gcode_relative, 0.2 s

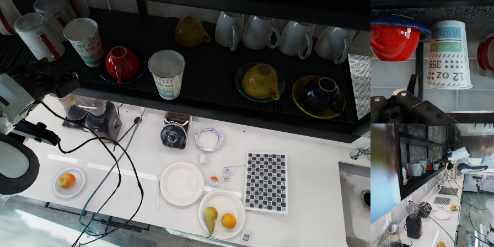R 635 -21 752, 93 -5 -35, 5 100 0, 88. Camera 321 -417 1199, 46 13 -88, 25 -97 -1

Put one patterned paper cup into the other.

G91 G1 X9.4 Y-0.7 Z-4.2 A0.0 B0.0 C1.2 S88.4
